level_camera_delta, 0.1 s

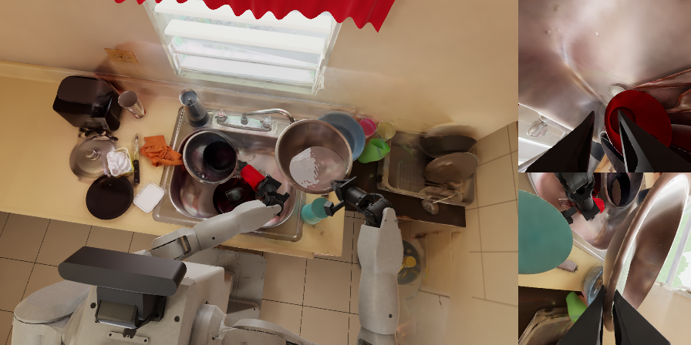R 262 935 236, -42 70 58, -36 -72 60, 9. L 35 1237 333, -12 69 72, -57 55 -61, 34. Camera 1304, 0 96 28, 100 0 0

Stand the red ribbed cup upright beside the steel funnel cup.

R500500500500500500491 L500505504500500501499
